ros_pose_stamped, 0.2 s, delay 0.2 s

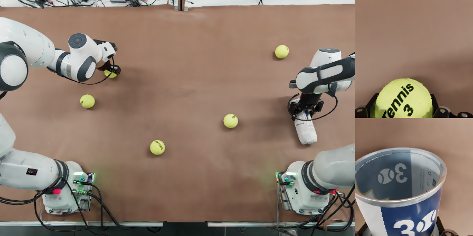R 272 -573 36, -49 -6 -87, 13 -99 0, 74. L 538 378 24, 20 -6 -98, -25 -97 1, 64. Camera -72 20 1047, 32 1 -95, 0 -100 -1
right_pose: {position: {x: 0.2716, y: -0.5733, z: 0.0356}, orientation: {x: 0.964, y: 0.062, z: -0.257, w: 0.016}}
right_gripper: {position: 0.0742}
left_pose: {position: {x: 0.5380, y: 0.3783, z: 0.0245}, orientation: {x: 0.987, y: -0.124, z: 0.104, w: 0.017}}
left_gripper: {position: 0.0637}

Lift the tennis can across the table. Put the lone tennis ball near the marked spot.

right_pose: {position: {x: 0.2735, y: -0.5724, z: 0.0346}, orientation: {x: 0.964, y: 0.058, z: -0.259, w: 0.020}}
right_gripper: {position: 0.0345}
left_pose: {position: {x: 0.5356, y: 0.3793, z: 0.0265}, orientation: {x: 0.987, y: -0.126, z: 0.101, w: 0.015}}
left_gripper: {position: 0.0244}
